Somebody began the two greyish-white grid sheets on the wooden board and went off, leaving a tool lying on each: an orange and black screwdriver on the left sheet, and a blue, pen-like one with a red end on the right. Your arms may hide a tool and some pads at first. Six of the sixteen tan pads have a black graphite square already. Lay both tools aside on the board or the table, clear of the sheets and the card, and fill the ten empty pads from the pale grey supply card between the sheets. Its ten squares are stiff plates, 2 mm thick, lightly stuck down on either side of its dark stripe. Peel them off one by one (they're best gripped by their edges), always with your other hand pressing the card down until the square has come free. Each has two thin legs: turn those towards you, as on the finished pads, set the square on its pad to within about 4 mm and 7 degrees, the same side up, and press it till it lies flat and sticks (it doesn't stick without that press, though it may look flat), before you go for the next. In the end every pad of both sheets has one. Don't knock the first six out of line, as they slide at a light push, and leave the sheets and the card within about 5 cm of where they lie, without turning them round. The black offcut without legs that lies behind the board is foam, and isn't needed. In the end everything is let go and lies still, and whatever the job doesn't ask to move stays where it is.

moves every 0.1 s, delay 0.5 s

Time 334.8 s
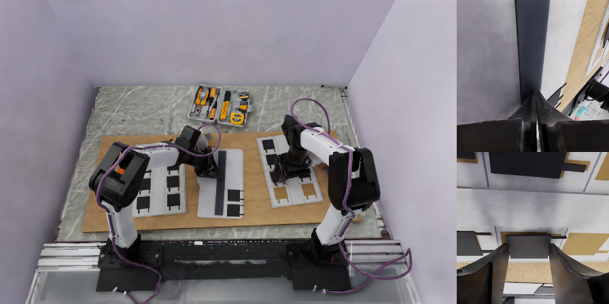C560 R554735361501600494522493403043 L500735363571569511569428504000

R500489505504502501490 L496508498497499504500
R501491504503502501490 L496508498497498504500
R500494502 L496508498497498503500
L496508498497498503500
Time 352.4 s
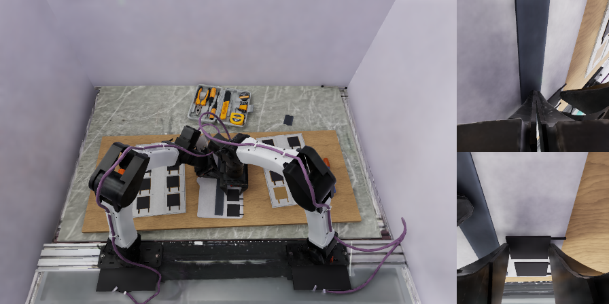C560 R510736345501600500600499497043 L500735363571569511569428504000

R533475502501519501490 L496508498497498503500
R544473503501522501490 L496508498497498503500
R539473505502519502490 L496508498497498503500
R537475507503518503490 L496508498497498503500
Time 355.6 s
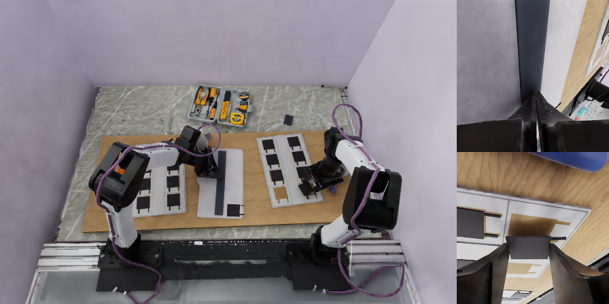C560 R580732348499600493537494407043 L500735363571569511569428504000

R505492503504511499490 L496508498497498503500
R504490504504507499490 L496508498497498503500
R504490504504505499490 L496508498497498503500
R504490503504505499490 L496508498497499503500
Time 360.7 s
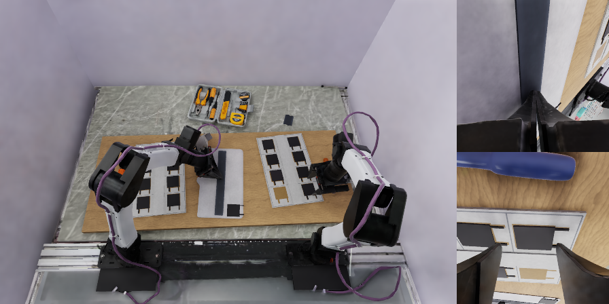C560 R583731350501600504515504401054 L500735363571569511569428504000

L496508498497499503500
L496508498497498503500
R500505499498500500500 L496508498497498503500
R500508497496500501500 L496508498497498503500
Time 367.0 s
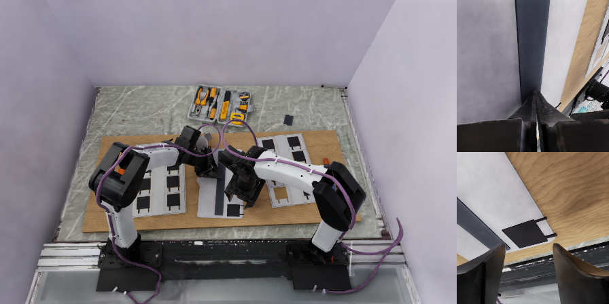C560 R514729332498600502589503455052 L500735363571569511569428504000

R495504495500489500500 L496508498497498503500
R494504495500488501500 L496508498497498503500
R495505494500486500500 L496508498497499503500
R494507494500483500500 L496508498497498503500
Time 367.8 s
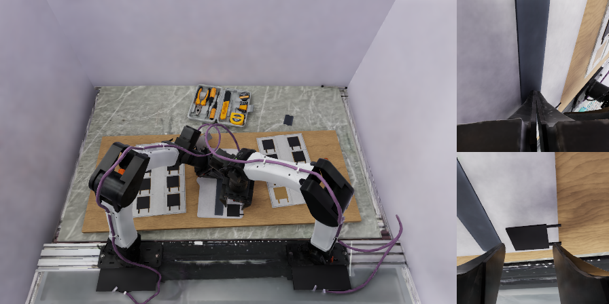C560 R511732331499600502599501483052 L500735363571569511569428504000

R496498496500497501500 L496508498497498503500
R495498496500497501500 L496508498497498503500
R496498497 L496508498497498503500
R497498498 L496508498497499503500
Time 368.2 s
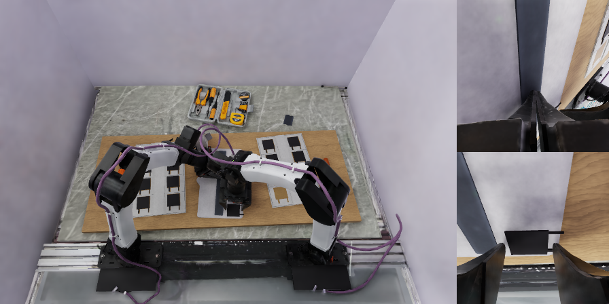C560 R511735331500600501600500494052 L500735363571569511569428504000

R497498500 L496508498497499503500
R498498501 L496508498497498503500
R498498501 L496508498497498503500
L496508498497498503500
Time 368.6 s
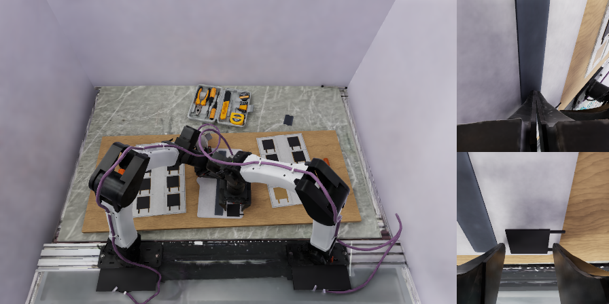C560 R511735330500600501600500497052 L500735363571569511569428504000

L496508498497498503500
L496508498497498503500
L496508498497499503500
R501502499 L496508498497498503500
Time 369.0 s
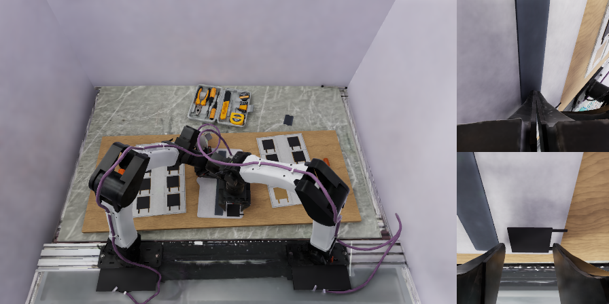C560 R510734330499600502600501498052 L500735363571569511569428504000

R502504498499500499500 L496508498497498503500
R502506498498500498500 L496508498497498503500
R503508497498500497500 L496508498497498503500
R504510497498500497500 L496508498497499503500
R504509497498500497500 L496508498497498503500
R503507498 L496508498497498503500
R503506498 L496508498497498503500
R503505498 L496508498497498503500
R503505498 L496508498497498503500
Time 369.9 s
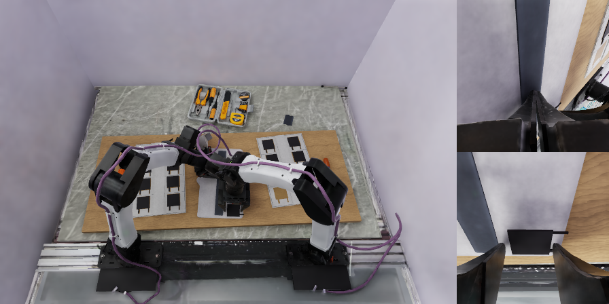C560 R510735330501600501600499498052 L500735363571569511569428504000

R503505498 L496508498497498503500
R502505498 L496508498497499503500
R503505498 L496508498497499503500
R503505498 L496508498497499503500
R502505498 L496508498497498503500
R502505498 L496508498497498503500
R503505498 L496508498497498503500
R503505498 L496508498497498503500
R502505498 L496508498497498503500
R502505498 L496508498497499503500
R503506498499500500500 L496508498497498503500
R502506498499500500483 L496508498497498503500
R502506498499500500483 L496508498497498503500
R502506498499501500487 L496508498497498503500
R502506499499501500493 L496508498497499503500
R502506499499501500493 L496508498497499503500
R502506499499501500493 L496508498497498503500
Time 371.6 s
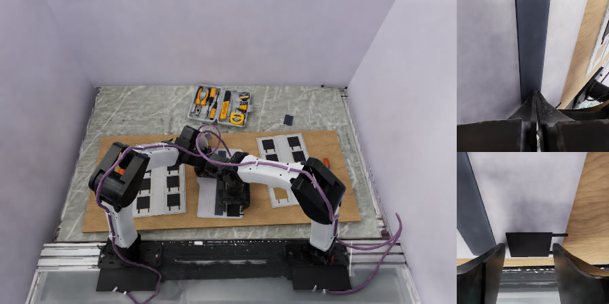C560 R511736329501600500600499498050 L500735363571569511569428504000

R497495503501501503490 L496508498497499503500
R492483506504501505490 L496508498497499503500
R493479506503501505490 L496508498497499503500
R493475506503501504490 L496508498497499503500
R495474505503501503490 L496508498497498503500
R498474503502501502490 L496508498497498503500
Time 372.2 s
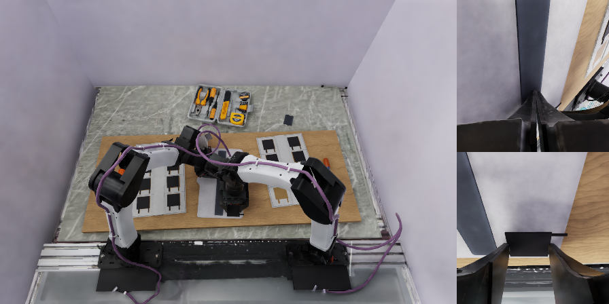C560 R511736329501600499600499498043 L500735363571569511569428504000

R503478499 L496508498497499503500
R504479498500501500490 L496508498497499503500
R512479501500509500490 L496508498497499503500
R519478504500517500490 L496508498497498503500
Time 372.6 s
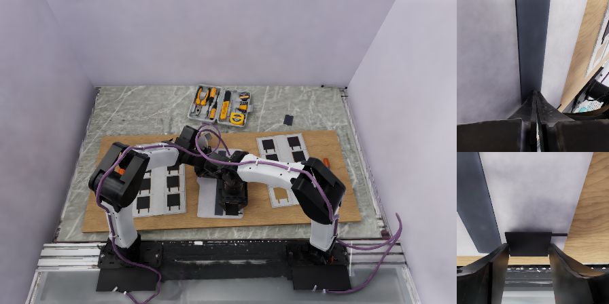C560 R509734331499600501600501498043 L500735363571569511569428504000

R532478509500524500490 L496508498497499503500
R543478513500529501490 L496508498497499503500
R538481510500524501490 L496508498497499503500
R538484510501523501490 L496508498497499503500
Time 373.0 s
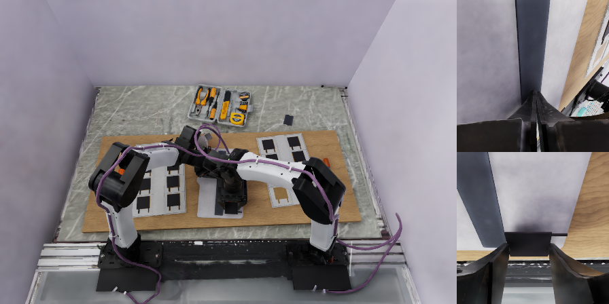C560 R509733330500600500600500498043 L500735363571569511569428504000

R538488509501521501490 L496508498497498503500
R537490508501519501490 L496508498497499503500
R540489513501522501490 L496508498497499503500
R541489515502523501490 L496508498497499503500
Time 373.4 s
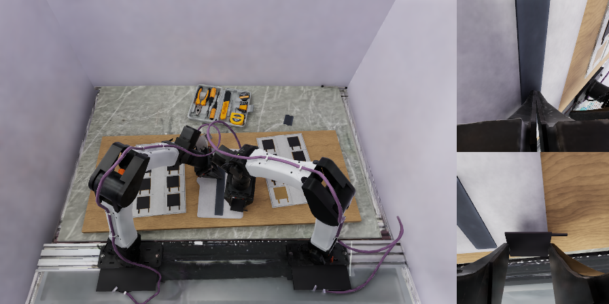C560 R518730334501600499597499477043 L500735363571569511569428504000

R536491511502520501490 L496508498497498503500
R540491510502522501490 L496508498497499503500
R541491511502524501490 L496508498497499503500
R532492508502519501490 L496508498497499503500
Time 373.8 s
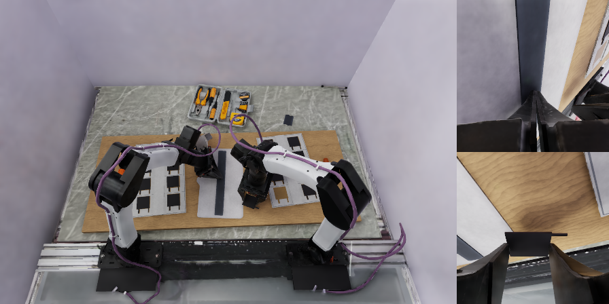C560 R527729336502600498593498462043 L500735363571569511569428504000

R530492508502521501490 L497508498497499503500
R527493506502522501490 L497508498497499503500
R522493503502518501490 L496508498497499503500
R522492504502522501490 L496508498497498503500
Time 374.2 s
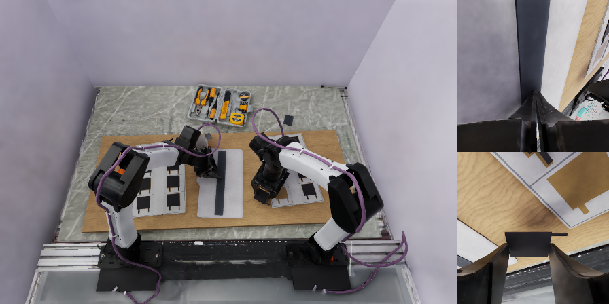C560 R538729340501600498583497445043 L500735363571569511569428504000

R519492504502524501490 L496508498497498503500
R517493502502528501490 L496508498497499503500
R516493501502531501490 L496508498497499503500
R512497500501528500490 L496508498497499503500
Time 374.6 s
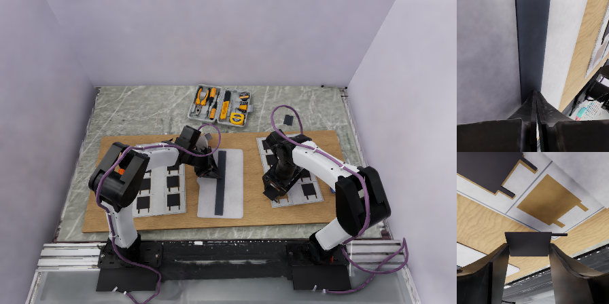C560 R546729343501600497571497430043 L500735363571569511569428504000

R509500500501524500490 L497508498497499503500
R509503499501521500490 L496508498497498503500
R509504499501518500490 L496508498497499503500
R508503501502519500490 L496508498497499503500
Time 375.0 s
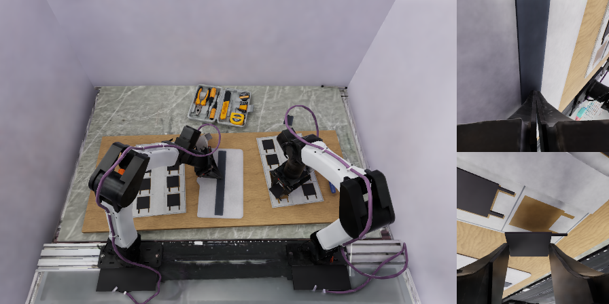C560 R551729345501600497555497416043 L500735363571569511569428504000

R507502502502520500490 L497508498497499503500
R507502502503521500490 L497508498497499503500
R506500502503517500490 L496508498497499503500
R506497501503512500490 L496508498497498503500
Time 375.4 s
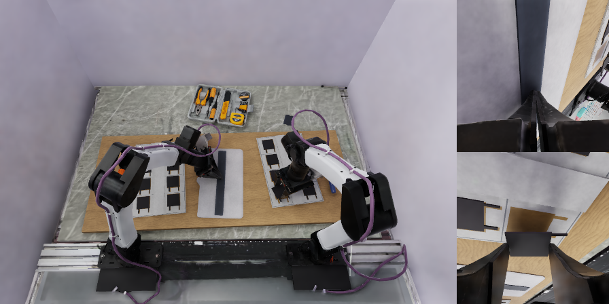C560 R553731344501600495537495407043 L500735363571569511569428504000

R505494503503508500490 L496508498497499503500
R505493502503506500490 L496508498497499503500
R505493501503505500490 L496508498497499503500
R505493501503504500490 L496508498497499503500
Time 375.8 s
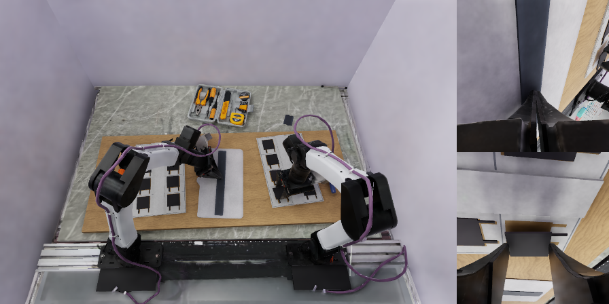C560 R554734344501600494524494403043 L500735363571569511569428504000

R504494500502504500490 L496508498497499503500
R503497499 L496508498497498503500
R503500497 L496508498497498503500
R502502496 L496508498497499503500
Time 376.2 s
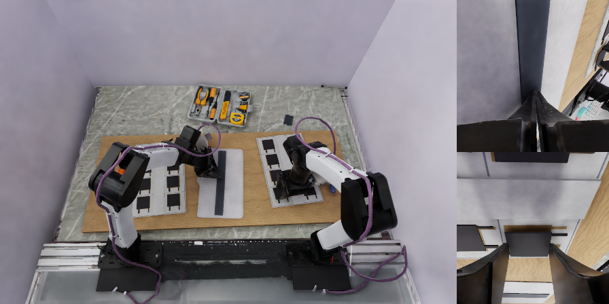C560 R555734344501600495519495402043 L500735363571569511569428504000

R502501496 L496508498497499503500
R501501497 L496508498497499503500
R501500498 L496508498497499503500
L497508498497499503500
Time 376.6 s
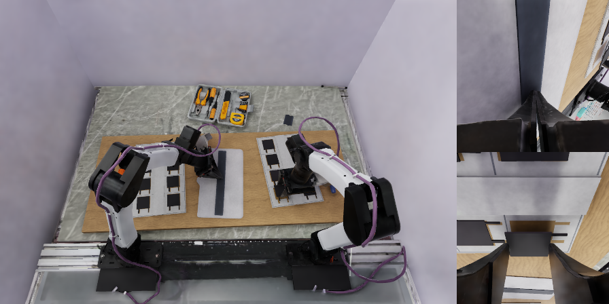C560 R555732345499600498515498401043 L500735363571569511569428504000

L496508498497499503500
L496508498497499503500
L496508498497498503500
L497508498497499503500
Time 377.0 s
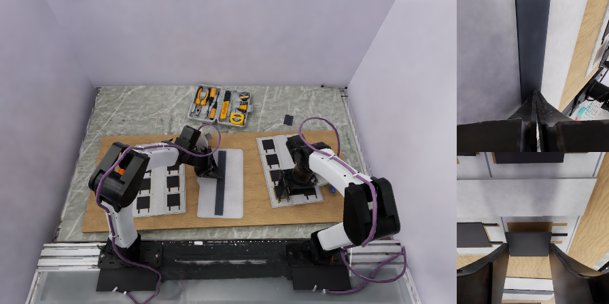C560 R555732345500600497514497401043 L500735363571569511569428504000

R499503502502499500490 L496508498497499503500
R497505503 L497508498497499503500
R497506503503500501490 L496508498497499503500
R497507504503500501490 L496508498497498503500
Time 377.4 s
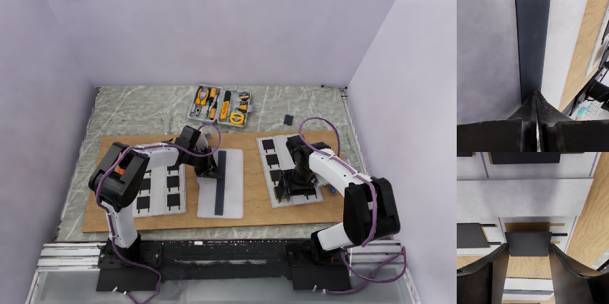C560 R556732344500600497514497401043 L500735363571569511569428504000

R497507506504500501490 L496508498497499503500
R497505506504500501490 L497508498497499503500
R497505507504500501490 L496508498497499503500
R497503506504500501490 L496508498497498503500
R497502506503500501490 L496508498497499503500
R497501506503500501490 L497508498497499503500
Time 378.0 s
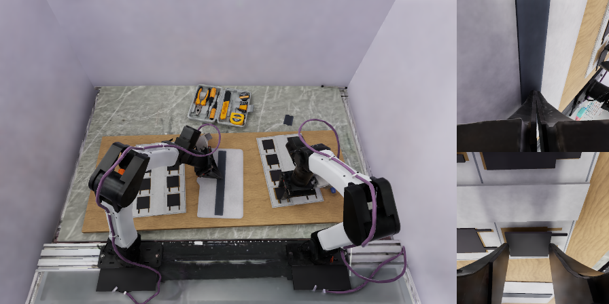C560 R556734343501600496514496401043 L500735363571569511569428504000

R497501506503500501490 L497508498497499503500
R497501506503500501490 L496508498497498503500
R497501505 L496508498497499503500
R498501503 L496508498497499503500
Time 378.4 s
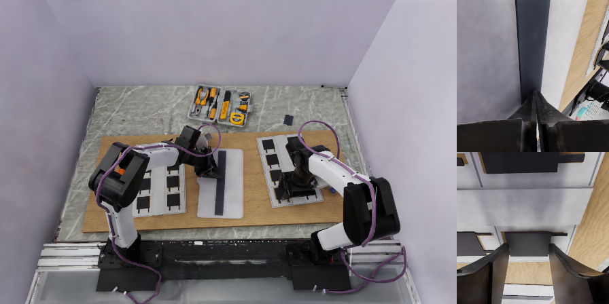C560 R556735344500600497514497401043 L500735363571569511569428504000

L497508498497499503500
L497508498497499503500
L497508498497499503500
L496508498497498503500
L496508498497499503500
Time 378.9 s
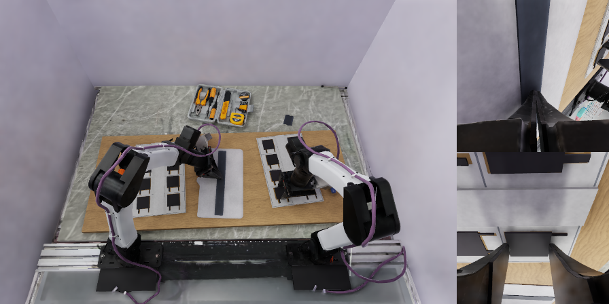C560 R556735345500600499514499401043 L500735363571569511569428504000

L496508498497499503500
R499500498 L497508498497499503500
R499499498 L497508498497499503500
L497508498497498503500
L496508498497498503500
L496508498497499503500
L497508498497499503500
L497508498497499503500
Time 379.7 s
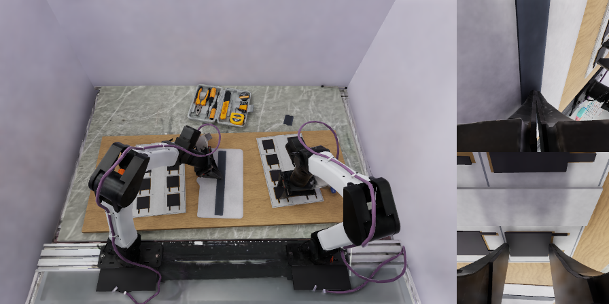C560 R555735345500600500514500401043 L500735363571569511569428504000

L496508498497498503500
L496508498497498503500
L496508498497499503500
L496508498497499503500
L497508498497499503500
L496508498497498503500
L497508498497498503500
L496508498497499503500
L496508498497499503500
L497508498497499503500
L497508498497499503500
R500500500500499500518 L496508498497499503500
R500500500500500500518 L496508498497499503500
R500500501500500500515 L497508498497499503500
L497508498497499503500
L496508498497499503500
L496508498497498503500
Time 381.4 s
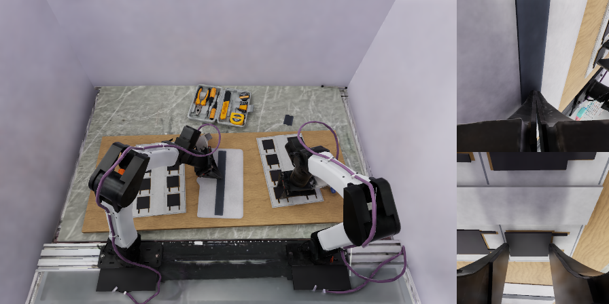C560 R555735345500600500514500401044 L500735363571569511569428504000

L497508498497499503500
R499492503504499501500 L497508498497499503500
R499484506508500503500 L497508498497498503500
R499484506508500503500 L496508498497498503500
R499488504506500502500 L496508498497499503500
R501498500 L496508498497499503500
R501505498497500499500 L497508498497499503500
R502505497497500499460 L497508498497499503500
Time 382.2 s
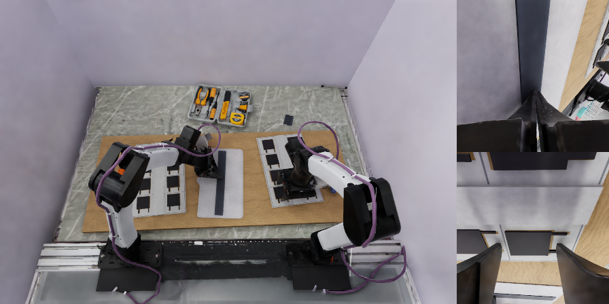C560 R555734345499600501514501401060 L500735363571569511569428504000

R502505497497500499460 L496508498497498503500
R502504497497500500469 L496508498497498503500
R501504498 L496508498497499503500
R501504498 L496508498497499503500
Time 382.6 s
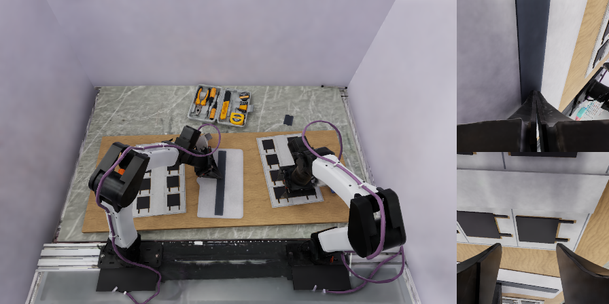C560 R555731347497600508514508401060 L500735363571569511569428504000

R501504498 L496508498497499503500
R501503498 L496508498497498503500
L497508498497499503500
R500505498498499499500 L497508498497499503500
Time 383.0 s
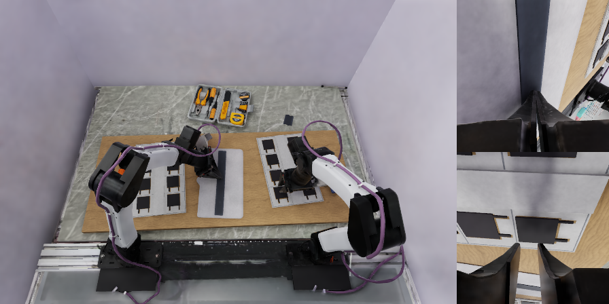C560 R555731347497600508514508401019 L500735363571569511569428504000

R500509496496499499500 L497508498497499503500
R501511495494499499500 L496508498497498503500
R502511496495500499500 L496508498497498503500
R501507497497500499500 L497508498497499503500
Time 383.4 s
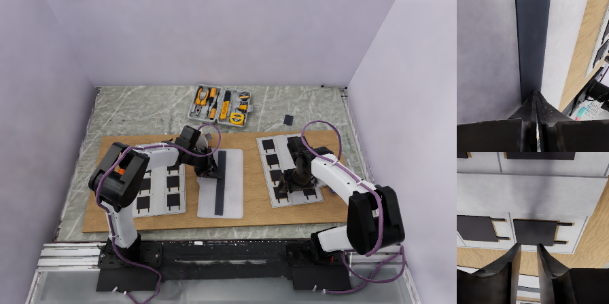C560 R555732346498600506514506401018 L500735363571569511569428504000

R500506497497500499500 L497508498497499503500
R500507497497500499500 L496508498497498503500
R501509496495500499500 L496508498497499503500
R502509496496500499500 L497508498497499503500
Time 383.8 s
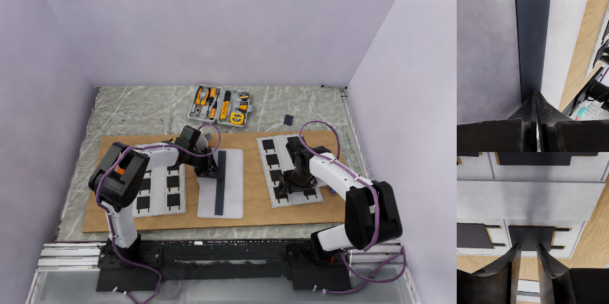C560 R555734345499600502515502401018 L500735363571569511569428504000

R502509496496500499500 L496508498497499503500
R501508494496500499500 L496508498497499503500
R501508494496500499500 L497508498497499503500
R501508494497500499500 L497508498497499503500
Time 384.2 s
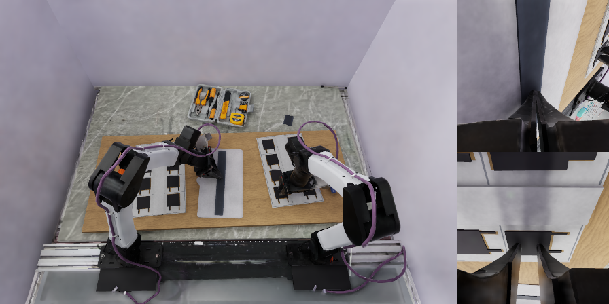C560 R555735345500600499515499401018 L500735363571569511569428504000

R502508495 L496508498497498503500
R502509495 L496508498497498503500
R502508495 L497508498497499503500
R502508495497500499500 L496508498497499503500
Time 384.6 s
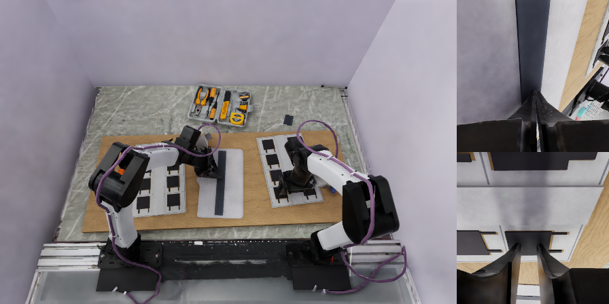C560 R555735345500600498515498401018 L500735363571569511569428504000

R502509494497500499500 L496508498497499503500
R501508495497500499500 L497508498497499503500
R501508495 L497508498497499503500
R502508495497500499500 L497508498497499503500
R502508495 L496508498497498503500
R500495502503501501500 L498494501499498502500
R497482509509500503500 L500480505500498501500
R498479508508500503500 L500474505498499502500
R498478507507500502500 L502468506497499502500
R498481503503500501500 L506463506496500499500
R500485499499500500500 L510458507497500496500
R514485503498496499500 L514454508499501493500
R527484509498491499500 L516452509500501491500
R533485513498489499500 L517454509501501489500
